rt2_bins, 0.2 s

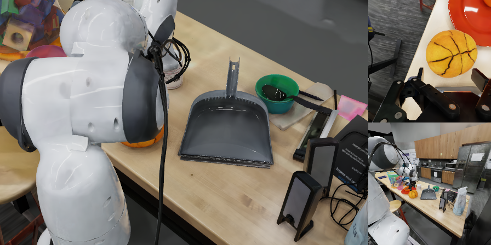R 449 275 151, -5 18 -98, 97 23 -1, 88. Camera -300 -348 1045, 59 39 -71, 55 -83 0

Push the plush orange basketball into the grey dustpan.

0 132 141 121 131 128 111 0
